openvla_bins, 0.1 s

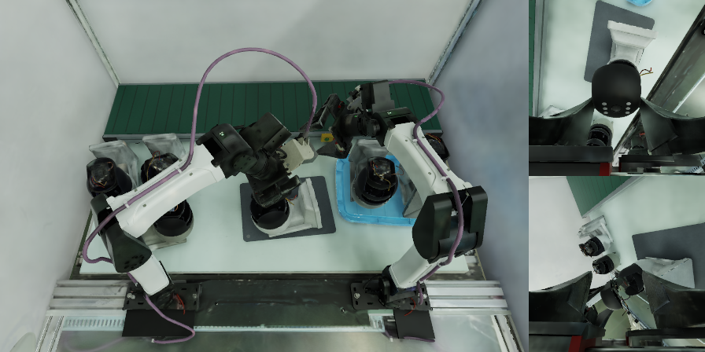R 130 -99 886, -68 -2 73, 57 60 56, 86. L 12 22 811, 43 23 87, 39 83 -41, 73. Camera 951, -2 -51 -86

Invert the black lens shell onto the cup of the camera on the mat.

128 128 128 128 128 128 255 129 128 129 130 126 132 95
